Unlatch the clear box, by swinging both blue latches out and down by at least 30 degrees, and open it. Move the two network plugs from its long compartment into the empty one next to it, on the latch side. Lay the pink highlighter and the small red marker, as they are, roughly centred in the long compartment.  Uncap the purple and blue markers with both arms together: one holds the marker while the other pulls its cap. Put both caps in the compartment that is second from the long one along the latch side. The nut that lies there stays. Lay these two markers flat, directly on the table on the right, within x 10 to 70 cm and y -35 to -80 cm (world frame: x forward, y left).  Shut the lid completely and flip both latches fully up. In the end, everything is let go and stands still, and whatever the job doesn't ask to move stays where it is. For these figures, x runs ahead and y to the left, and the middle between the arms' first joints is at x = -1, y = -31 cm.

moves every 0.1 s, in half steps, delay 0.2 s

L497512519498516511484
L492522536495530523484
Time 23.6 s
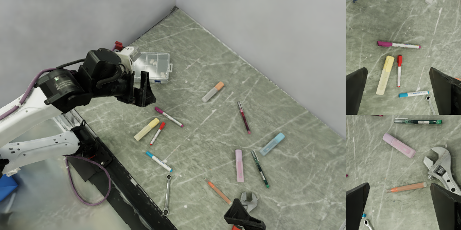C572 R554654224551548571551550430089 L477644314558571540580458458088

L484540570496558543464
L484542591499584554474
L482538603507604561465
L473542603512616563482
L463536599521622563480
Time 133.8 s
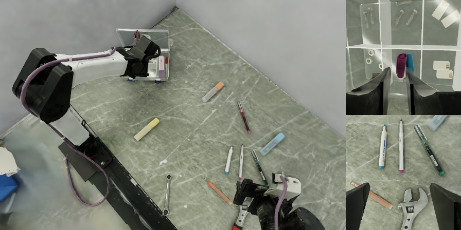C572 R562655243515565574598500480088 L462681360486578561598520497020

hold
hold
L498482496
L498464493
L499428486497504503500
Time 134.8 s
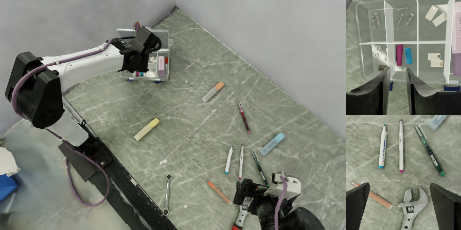C572 R562656243515565574598500480088 L467664361490577563596523486031

L542440493480606590509
L538442494488610592500
L538434503502612592500
L542422517516612589500
L535434562520594573500
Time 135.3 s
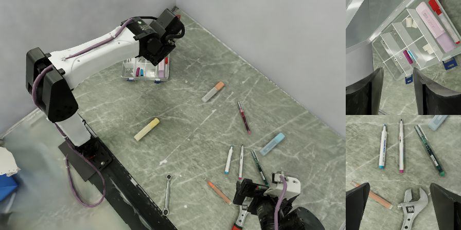C572 R562656243515565574598500480088 L480650361497578562553554435042

L532450601521576560500
L523464622517548538500
L512482625514528524500
L505492592506516514500
L508490559505512507500
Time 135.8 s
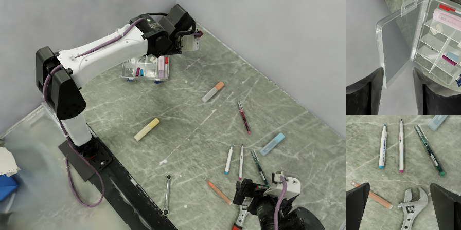C572 R562656243515565574598500480088 L486644374501573569502569427042

L513486531503510503500
L512484519503506500500
L509484517
L508488515
L505492513
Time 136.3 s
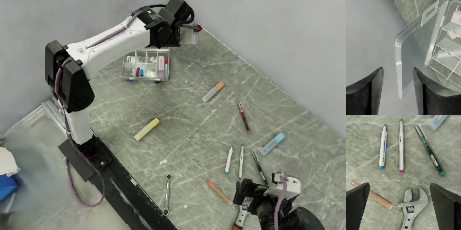C572 R562656243515565574598500480088 L486644380501572569498569428042

L503494511
L502494510
L499496507
L496498504
hold
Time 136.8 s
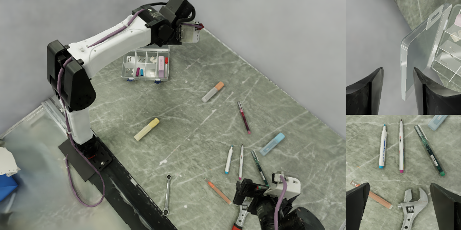C572 R562656243515565574598500480088 L487643381502572570497570429042

hold
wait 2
L500520500
L501538501
L501562501500502500500
L501588499
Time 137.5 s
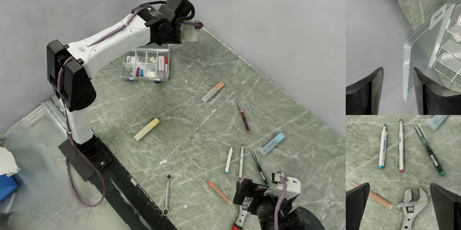C572 R562656243515565574598500480088 L487643382502571570497570429042

L499576469
L502546445
L503524423
L503508405505500494500
L503502405508498491500
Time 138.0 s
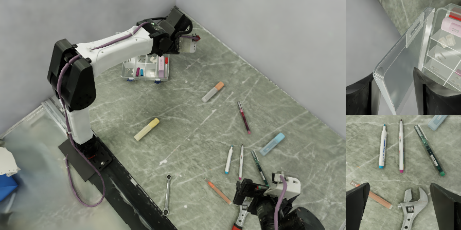C572 R562656243515565574598500480088 L485658377500574567494567426042

L499506412508496491500
L494522418501492493509
L490536423497492494509
L490540428491492495512
L487542431487492496506
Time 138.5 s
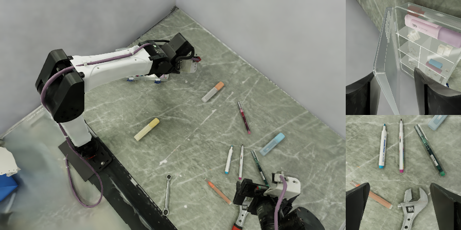C572 R562656243515565574598500480088 L487662361502576565493565424051

L489540438486494495508
L489542441484496496505
L488550442484496499500
L488552445484498499500
L488552454490498499500
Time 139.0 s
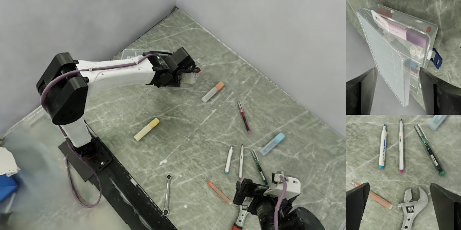C572 R562656243515565574598500480088 L486670352502581559496559420060

L488554459492498500500
L492540471
L498528479
L499522483
L495522482
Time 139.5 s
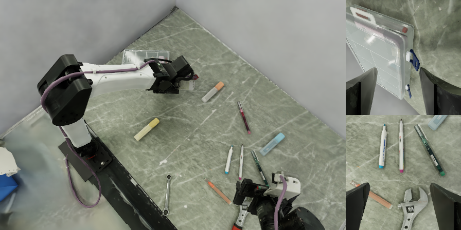C572 R562656243515565574598500480088 L486675348502583556496556417060

L494522480
L494522480
L494518483
L497510492
L500504497
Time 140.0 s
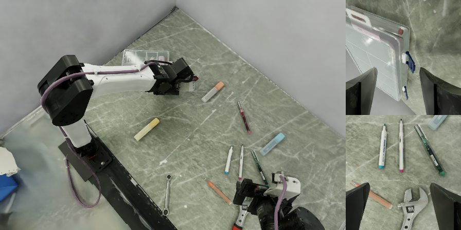C572 R562656243515565574598500480088 L485677346501583555496555417060

hold
hold
hold
hold
L499508499500502500493
